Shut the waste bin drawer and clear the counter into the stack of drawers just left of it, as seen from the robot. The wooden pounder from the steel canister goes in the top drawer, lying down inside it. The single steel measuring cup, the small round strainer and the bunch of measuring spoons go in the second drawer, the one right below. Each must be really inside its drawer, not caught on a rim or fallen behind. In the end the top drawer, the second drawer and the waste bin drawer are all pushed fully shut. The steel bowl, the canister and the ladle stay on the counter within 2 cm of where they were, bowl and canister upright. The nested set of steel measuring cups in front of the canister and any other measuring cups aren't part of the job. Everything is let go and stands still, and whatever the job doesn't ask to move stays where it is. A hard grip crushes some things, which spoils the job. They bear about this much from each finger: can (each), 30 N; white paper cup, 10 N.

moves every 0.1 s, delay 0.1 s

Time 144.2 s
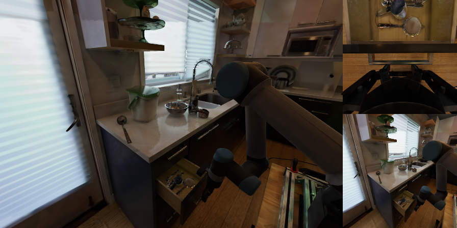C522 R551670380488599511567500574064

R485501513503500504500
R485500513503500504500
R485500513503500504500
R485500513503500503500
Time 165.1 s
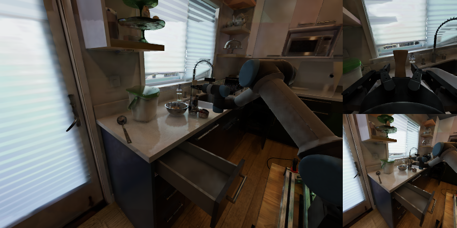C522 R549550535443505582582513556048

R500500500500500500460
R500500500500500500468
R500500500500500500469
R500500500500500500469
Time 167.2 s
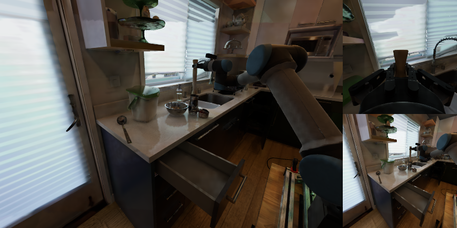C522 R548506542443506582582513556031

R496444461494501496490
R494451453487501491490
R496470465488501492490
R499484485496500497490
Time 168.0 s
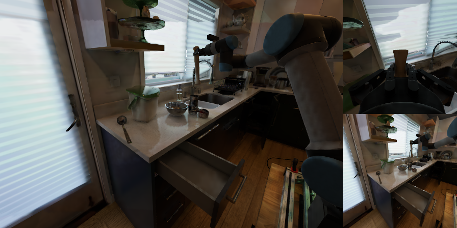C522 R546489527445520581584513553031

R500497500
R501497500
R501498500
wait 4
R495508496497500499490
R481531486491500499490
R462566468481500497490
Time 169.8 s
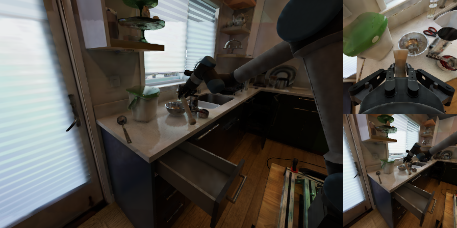C522 R519562472460579546589522540031

R503581392479498482490
R515565401483498482490
R523557403485497482490
R531565387483496478490
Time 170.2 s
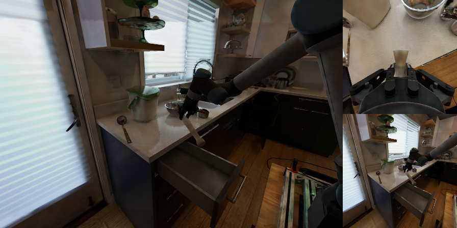C522 R524592429483596521592507539031

R523537429490497486490
R511516468495499494490
R503504491
R500501498
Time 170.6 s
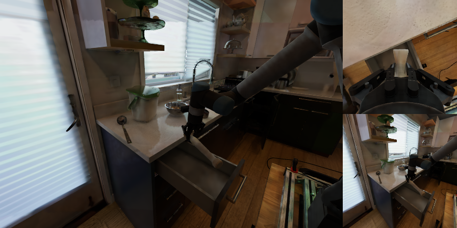C522 R530601412494599513592501540031

R501501498
R501501498
R501501498
R500501499
R500501499
hold
R499513501
R498543503
R498579503
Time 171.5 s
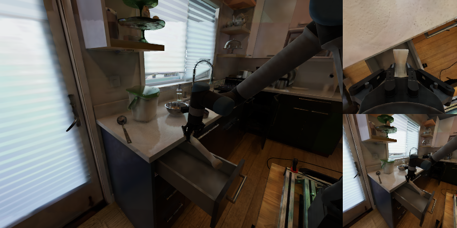C522 R530605412494599513592501540031

R501602499
R505599494
R507572492
R505535494
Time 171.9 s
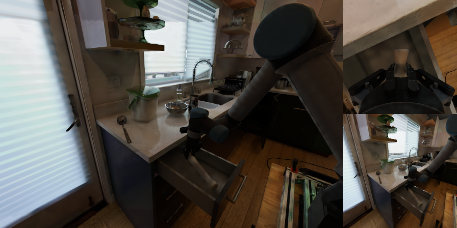C522 R531638411494599513592501540031

R502510498
R501502499
R501502500
R501502500
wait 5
R500500500500500500533
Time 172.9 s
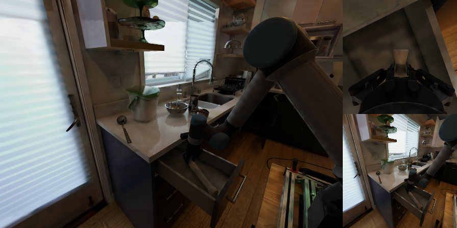C522 R531641411494599512592500540031

R500500500500500500533
R500499500500500500533
R500499500500500500526
R502476497500500500513
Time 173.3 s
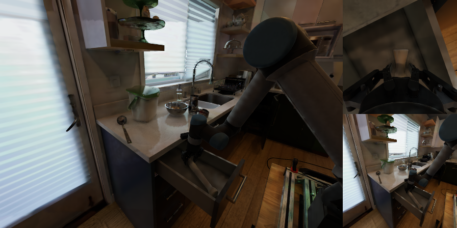C522 R531641411494599512592500540063

R504453495
R510437488499496499500
R514439483497492497500
R519443476496489497500
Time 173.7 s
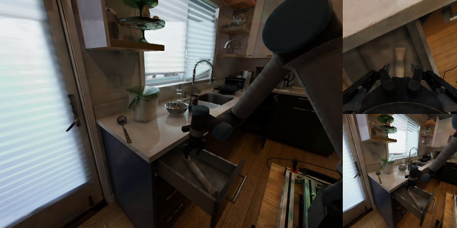C522 R534623407495599510590500544064

R521445473496489497500
R524449469496489497500
R526450466496489497500
R528454464495489497500
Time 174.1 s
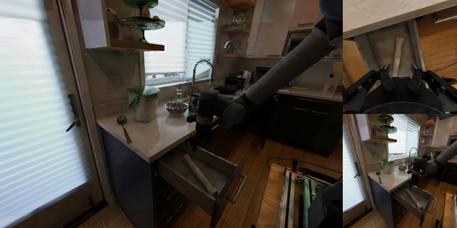C522 R543604397499600505583498556064

R530456462495489498500
R531459461495489497500
R532460459496489497500
R532462459496489497500
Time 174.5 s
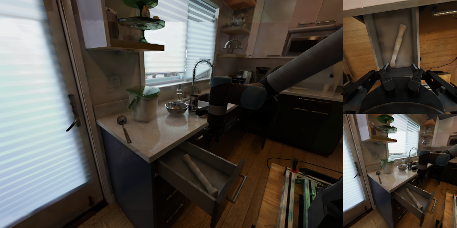C522 R554589383503600499574499567064

R533463458496489497500
R521477473497493498500
R509490487
hold
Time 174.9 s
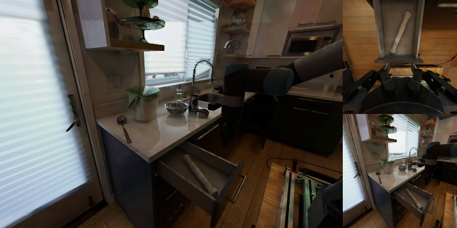C522 R562580373506600495567500574064

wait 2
R501504498
R502517496
R505535491
R509552484
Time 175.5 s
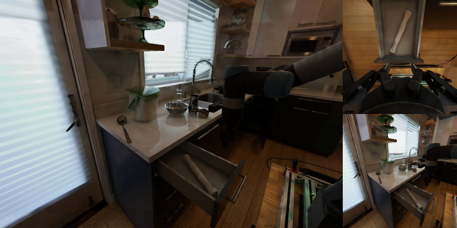C522 R563586372505600495567500574064

R514561476
R519564469
R523562463
R527555459
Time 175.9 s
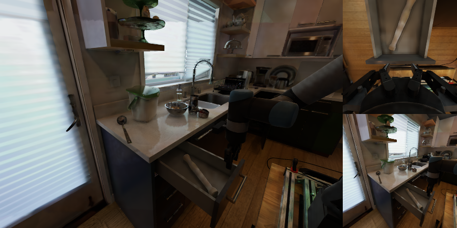C522 R570608362505600495567500574064

R527545459
R526534462
R521524469
R514514479
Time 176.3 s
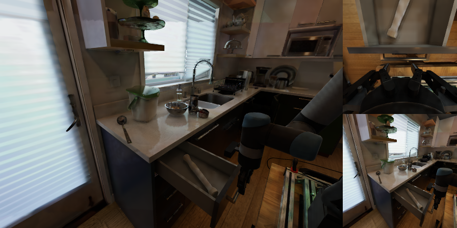C522 R579622348505600495567500574064

R506506490
R501502497
hold
hold
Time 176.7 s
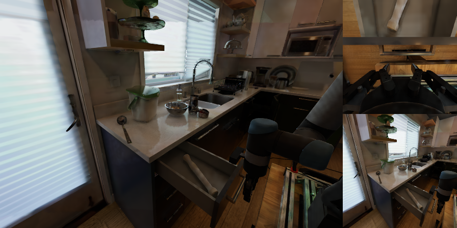C522 R581623346506600495567500574064

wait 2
R497505502
R495510504
R494514506
R495511505
R496510504
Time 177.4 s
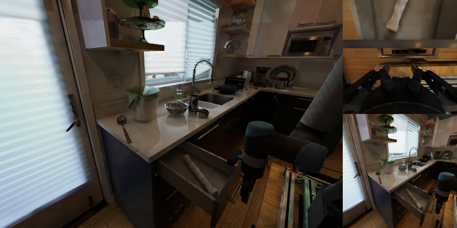C522 R579627347506600495567500574064

R496511503
R496509503
R496505504
R496500504
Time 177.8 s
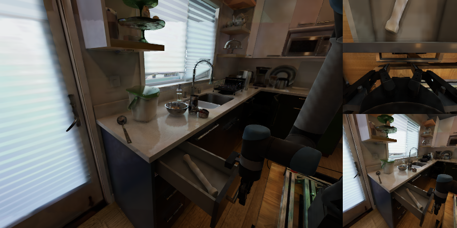C522 R578630348506600495567500574064

R496500504
R496500504
R496500504
R496500504
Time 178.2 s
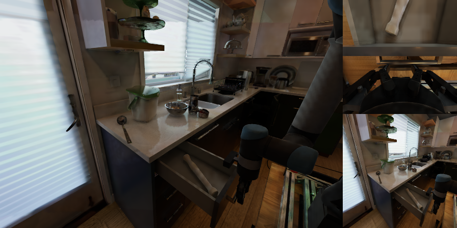C522 R577630349506600495567500574064

R495500505
R493500507
R491500508
R489500510501500501500
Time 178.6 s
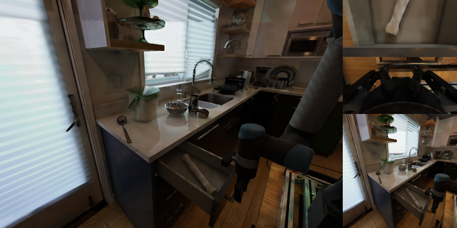C522 R575630351506600495567500574064

R487500512502500502500
R487500513503500503500
R486500513503500503500
R486500513502500503500
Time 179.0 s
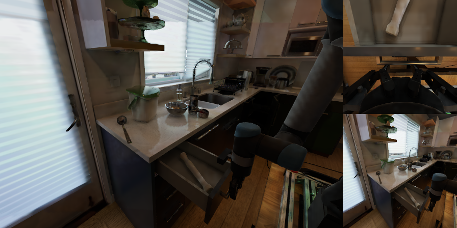C522 R571630355503600498567500574064

R486500514502500503500
R486500514502500503500
R486500514503500503500
R486500514503500502500
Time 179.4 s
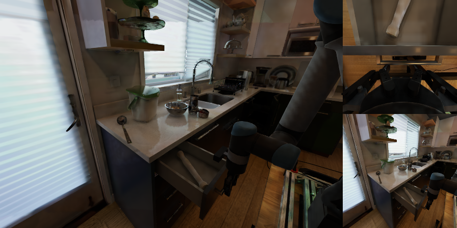C522 R566631359500600500567500574064

R487500513503500502500
R486500513503500503500
R486500513503500503500
R486500514502500503500
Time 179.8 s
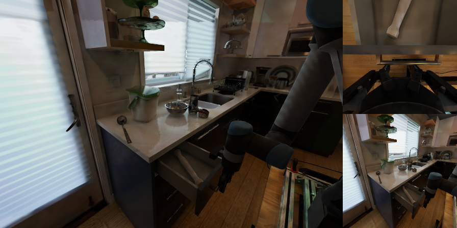C522 R562631363497600503567500574064

R486500514502500502500
R487500513502500503500
R487500513503501503500
R487500513503501503500
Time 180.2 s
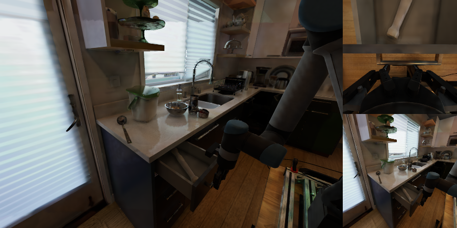C522 R558631367494600505567500574064

R486500514503500503500
R486500514503500502500
R486500514503500502500
R486500514503500502500
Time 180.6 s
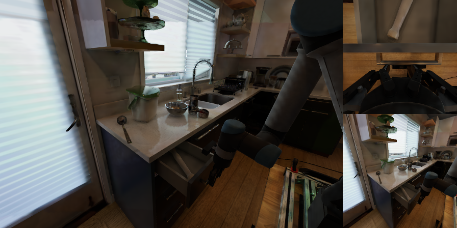C522 R553631371491599509567500574064

R487500514502500503500
R487500513502500503500
R487500513502500503500
R486500514503500503500
